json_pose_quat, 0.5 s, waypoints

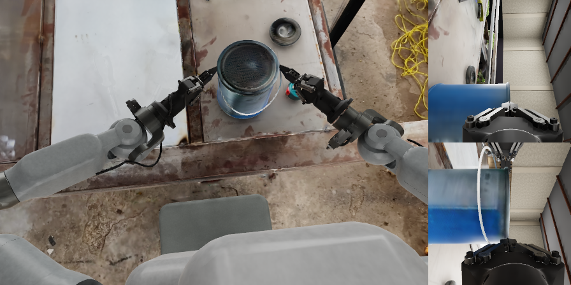R 503 -207 167, 76 65 0, -1 1 100, 0. L 518 -41 167, 60 -80 0, -1 -1 100, 0. Camera 117 9 848, 29 -3 -96, -11 -99 0
{"right": {"position": [0.503, -0.207, 0.167], "rotation": [0.301, 0.290, 0.645, 0.640], "gripper": 0.000}, "left": {"position": [0.518, -0.041, 0.167], "rotation": [0.670, 0.672, 0.219, 0.227], "gripper": 0.000}}

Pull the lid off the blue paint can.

{"right": {"position": [0.498, -0.200, 0.167], "rotation": [0.273, 0.273, 0.652, 0.652]}, "left": {"position": [0.513, -0.047, 0.167], "rotation": [0.677, 0.676, 0.205, 0.205]}}
